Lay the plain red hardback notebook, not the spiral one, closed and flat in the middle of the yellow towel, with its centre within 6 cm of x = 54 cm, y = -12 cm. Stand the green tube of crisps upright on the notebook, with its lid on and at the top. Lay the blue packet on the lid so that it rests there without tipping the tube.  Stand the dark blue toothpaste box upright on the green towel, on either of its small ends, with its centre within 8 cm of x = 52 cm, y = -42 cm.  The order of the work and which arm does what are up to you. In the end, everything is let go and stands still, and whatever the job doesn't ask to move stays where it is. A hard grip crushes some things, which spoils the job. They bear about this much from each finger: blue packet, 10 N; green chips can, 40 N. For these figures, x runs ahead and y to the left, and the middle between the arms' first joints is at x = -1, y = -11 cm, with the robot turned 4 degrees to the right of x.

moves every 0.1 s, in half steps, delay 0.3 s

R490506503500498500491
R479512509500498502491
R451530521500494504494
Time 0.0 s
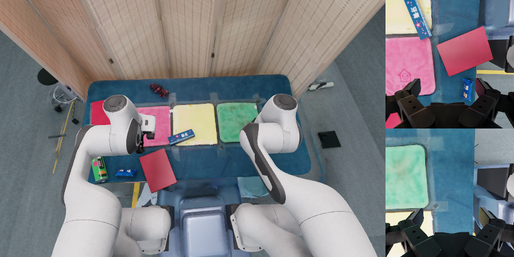C567 R568707320500600498501498400085e571619203 L442704320502600501502501400085e446619201

R424546531500490508500
R391570543497488510500
R371588550495486512500
R358600553493486514500
R354604557491486513500
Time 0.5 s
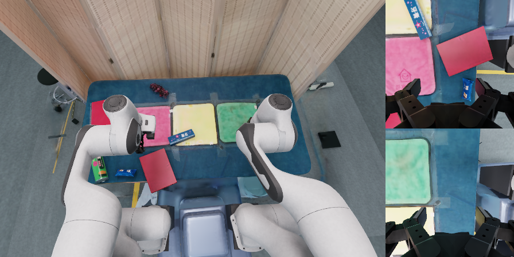C567 R562709323499600500505500400076e571618207 L442704320502600501502501400085e446619201

R354600561491486513500
R354598567491486513500
R351596571491486513500
R351598573493484514500
R349600573493484516500
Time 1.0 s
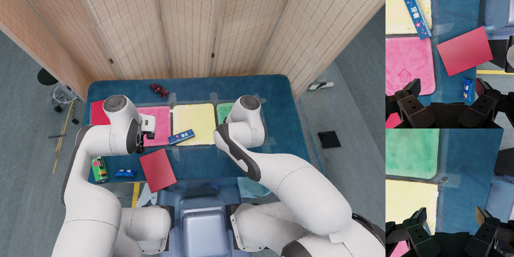C567 R538724331491600499516500401076e570612226 L442704320502600501502501400085e446619201

R349602573493482516500
R349602571493482516500
R351602573493480516500
R362594568493482516500
R374588562493484514500
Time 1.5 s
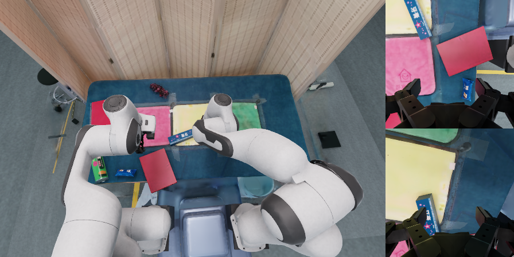C567 R512739341484599496526500403076e562613253 L442704320502600501502501400085e446619201

R403570550495488512500
R425554542497492510500
R454536527498494508500
R471522518498496506500
R481514511
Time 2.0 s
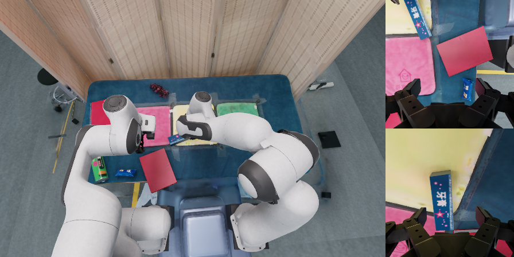C567 R491752350479597492535500406076e553622274 L442704320502600501502501400085e446619201

R486510505
R488510503
R490510501
R492510502
R494508500
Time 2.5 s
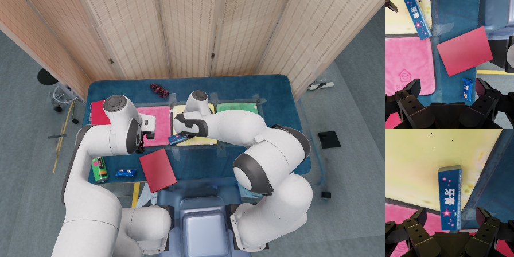C567 R487755353477597491536500407076e551625279 L442704320502600501502501400085e446619201

R496506500
hold
hold
hold
hold
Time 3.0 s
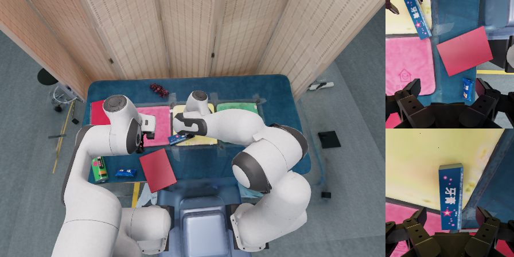C567 R486756353476597490537499407076e550626280 L442704320502600501502501400085e446619201

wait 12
R502506500
R502512500
R502532500
R502552502
R500572502
R500586502
R498586502
R498578504
R496564506
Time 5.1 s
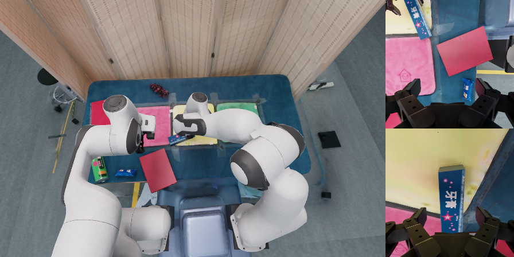C567 R486761353476597490537499407076e550628283 L442704320502600501502501400085e446619201

R494550508
R491536509
R489526511
R489518511
R489512511
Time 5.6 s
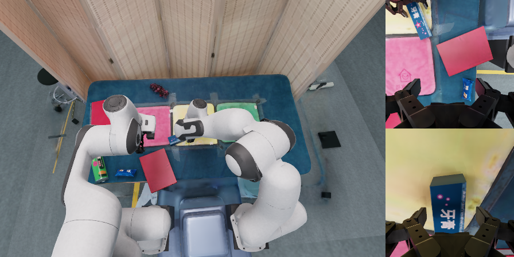C567 R487773352477597489537499407076e547633288 L442704320502600501502501400085e446619201

R489510509
R489510509
R489510509502502502460
R492510507502502502460
R494510506500500500460
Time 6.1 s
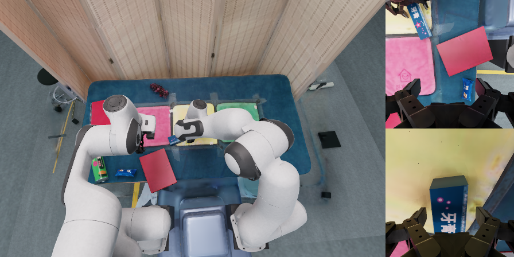C567 R487774353477597490537499407076e547634289 L442704320502600501502501400085e446619201

R498506502500500500462
R498502502500500500470
R500498502500500500479
R502500500500500500480
R502498500500500500480
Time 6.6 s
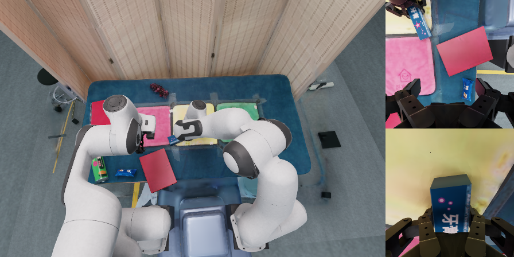C567 R486776354476597490536500407045e546635290 L442704320502600501502501400085e446619201

R502498500
R502498500
R502498500
R502500500
R502498500
R502500500
R502500500
R502500500
R502492500
R502484500
R502466500
R502448500
R502422498
R504400494
R507396490
R509400487
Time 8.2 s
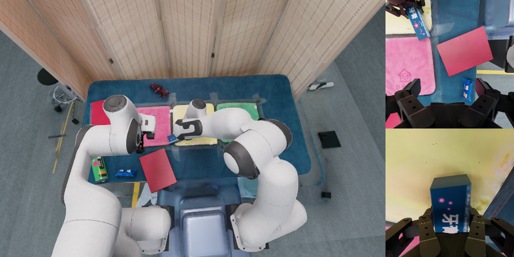C567 R485774355475597491536501407045e547634289 L442704320502600501502501400085e446619201

R513420485
R515440481496504496490
R517464481494506496490
R517478479494506496490
R519486479494506496490
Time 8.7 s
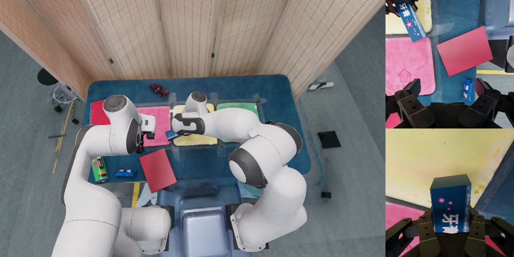C567 R484759356474596492538503408045e549628283 L442704320502600501502501400085e446619201

R519488479494506496490
R517488479494506496490
R517486479494504496490
R515486483496504496490
R513488489
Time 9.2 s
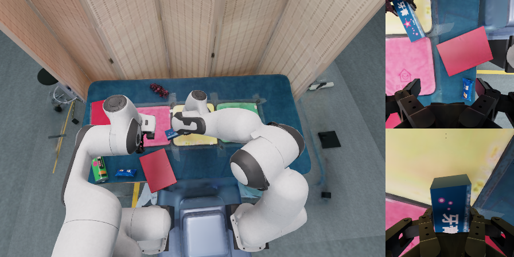C567 R484757356474596492538502408045e550627282 L442704320502600501502501400085e446619201

R508490493
R506496496
hold
R502504502
R500506504
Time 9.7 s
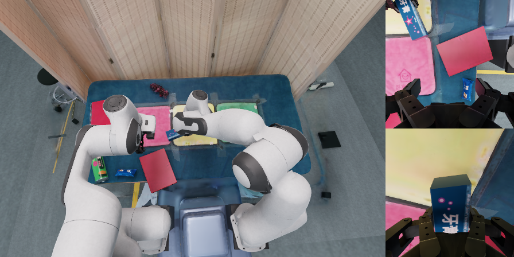C567 R486755354475596490536500407045e551625280 L442704320502600501502501400085e446619201

R500504504
R498504504
R498504504
R498504504
R498504504
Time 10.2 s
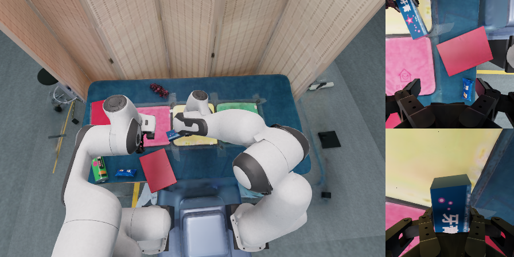C567 R486755353476597490536499407045e551625279 L442704320502600501502501400085e446619201

R498504504
R498504504
R496504504
R496504504
R496502504
R496502506
R496500506
R496500506
R496500506
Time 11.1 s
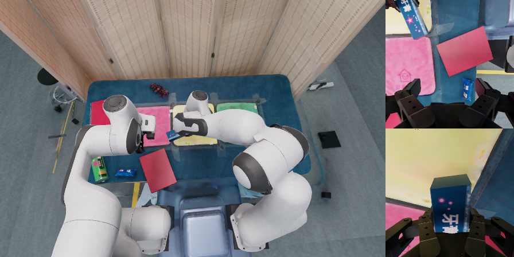C567 R486756353476597490536499407045e551625279 L442704320502600501502501400085e446619201

R498500504
hold
hold
hold
hold
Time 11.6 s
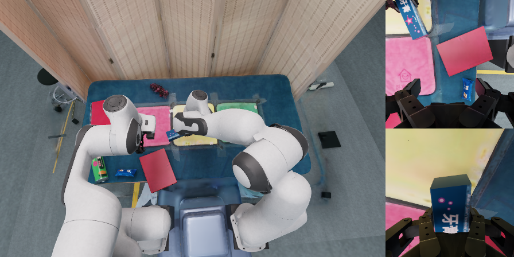C567 R486756354476597490536499407045e551625280 L442704320502600501502501400085e446619201

R512496503502502494490
R524492505503502490490
R555482511504506474490
R581470515504510462490
R613456517503516448490
R633444516504520438490
R647440517506522432490
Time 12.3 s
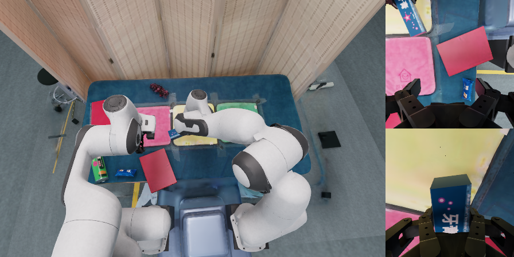C567 R490756356483598492535499406045e551625280 L442704320502600501502501400085e446619201

R653440519506522428490
R653448517506522428490
R653454519507522426490
R651460521507524426490
R651468523507524424490
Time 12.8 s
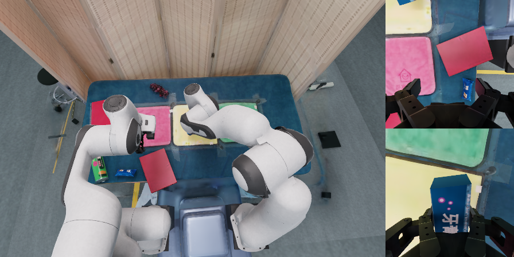C567 R517749362523597496521491403045e550624277 L442704320502600501502501400085e446619201

R649478527505524424490
R649484529505524424490
R648490531505524422490
R648492531505524422490
R636500530505522426490
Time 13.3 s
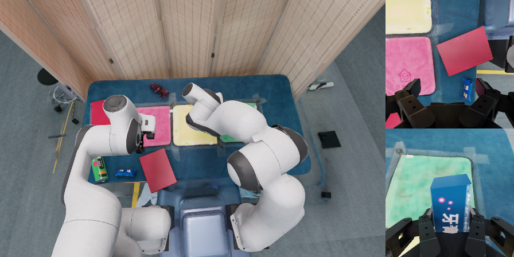C567 R547742367565576495503491400045e547627280 L442704320502600501502501400085e446619201

R623506528504520432490
R591520522503516444490
R565530516501514456490
R534536508500508470490
R512536503499506482490
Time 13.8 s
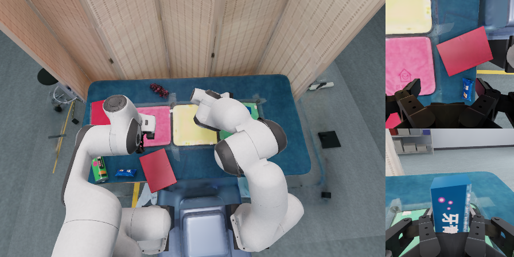C567 R576743373590542487487498401045e541639292 L442704320502600501502501400085e446619201

R500526500499504488490
R496514498496504492490
R496502496496504494490
R496502494
R498502494
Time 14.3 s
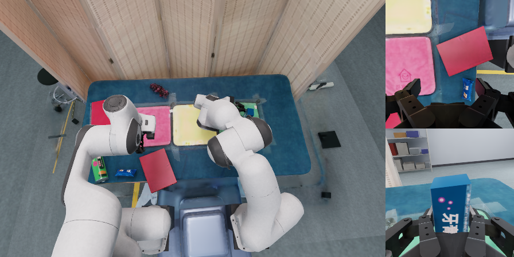C567 R582752375594529485484502401045e537650299 L442704320502600501502501400085e446619201

R498502492
R498502492
R498502492
R498502492
R498502492
R498502492
R500502492
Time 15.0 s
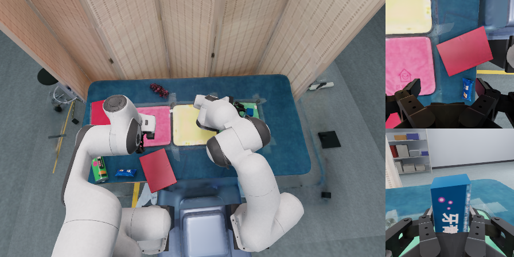C567 R582752376595528485483502401045e536652300 L442704320502600501502501400085e446619201

R500502492
R500502492
R500502492
R500502494
R500502494
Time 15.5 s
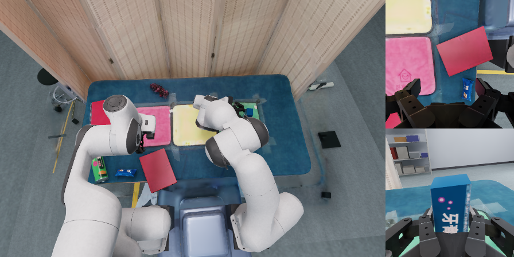C567 R582752376595526484483502402045e535653300 L442704320502600501502501400085e446619201

R498502496
R498500496
hold
hold
R498500498500500502533 L496512500500504498487
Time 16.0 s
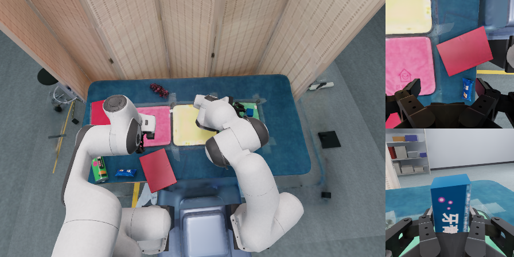C567 R582752375595526483482501402045e535653300 L442704320502600501502501400085e446619201

R498500498500500502533 L492522500498508498487
R498500498500500502532 L480554501496520494491
R500498502500498500524 L468582502497530490500
R498496504502498500515 L454620503495540486500
R494494504502498500507 L446646505491550481500
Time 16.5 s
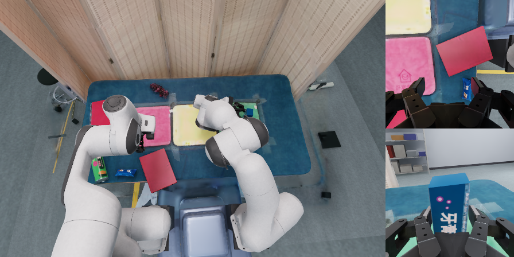C567 R582753374595527482481500402058e535653300 L442704320502600501500501400072e445619202

R480490507 L444662505489556481500
R465486510 L441668506489558481500
R443476513 L443668509489560483500
R427464518 L443668511489560483500
R413452515 L451652511489554483500
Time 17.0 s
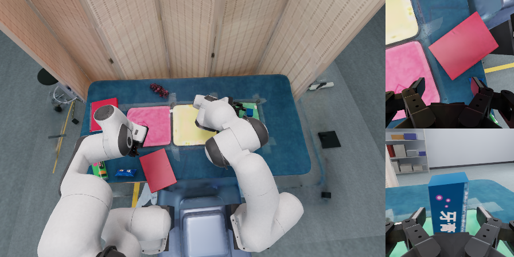C567 R581753374595527482482500402078e535653300 L433725319513599497474500403072e441615213

R405444512502502504500 L453636515491548485500
R401450488505502514494 L463604520493536490500
R398454468507504522494 L471578520494528494500
R394470431512506537500 L483548519496518496500
R392482403515508547500 L491528517498510498500
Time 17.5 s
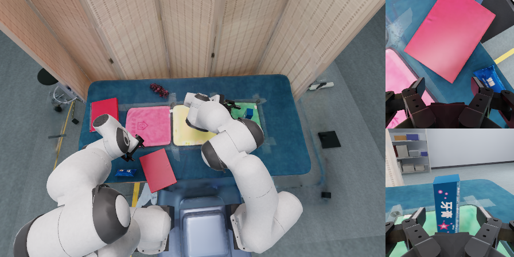C567 R567747375595528484483501401077e532652297 L423751318521597486444500417072e437612240

R391496377519508555500 L495514516
R394508365522508559500 L499508512
R397512357524508562500 L501508510
R399514354524508564500 L502508508
R399512352526508564500 L500508506
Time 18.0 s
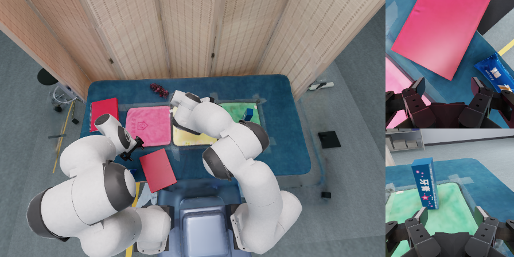C567 R544746363584551482479500402072e533642289 L420758320520596482436499423072e438613253

R399512352526510564500 L500508504
R399510354526510564500 L498506504
R399510354524512564500
R399510356524512564500
R400510358524512562500
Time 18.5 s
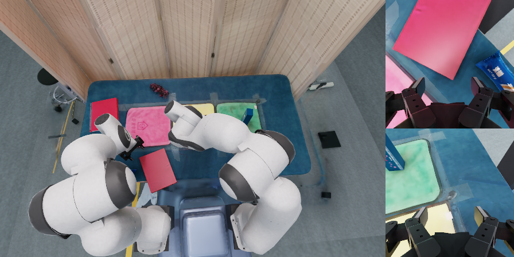C567 R521751339557581487475502403072e542625273 L420759320521596482436500423072e438614255

R400510360524512562500
R398508362524512562500
R398508364522512563500
R398508366522512563500
R409506380521512557500
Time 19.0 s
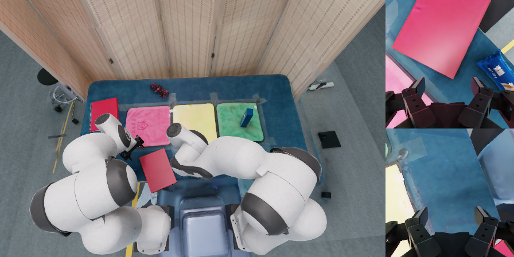C567 R498756313520598495470502405072e550616257 L420759321521596482436500423072e438614256

R420504393519512549500
R443500422514510537500
R457496447510508529500
R476496474507508518500
R486496493505504512500
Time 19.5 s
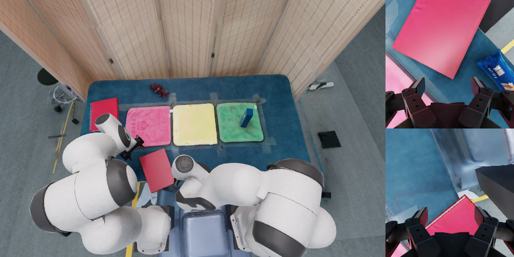C567 R478759290484599506465500406072e551614249 L420759321521596482436500423072e438614256

R494498504504504506500
R496500504502502504500
R496500504
R496500504
hold
